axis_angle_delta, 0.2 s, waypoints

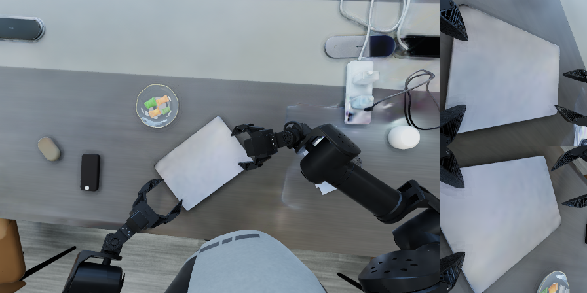R 260 -87 27, 7 68 -73, 99 -11 -2, 92. L 203 162 28, 28 -66 -70, -93 -37 -2, 92. Camera 290 -98 787, 0 7 -100, -35 -94 -6

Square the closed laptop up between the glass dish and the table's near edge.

right position: 4.2 0.2 0.0; rotation: -0.09 -0.05 0.99 17.2
left position: -4.3 -0.8 -0.3; rotation: -0.08 0.02 1.00 17.3
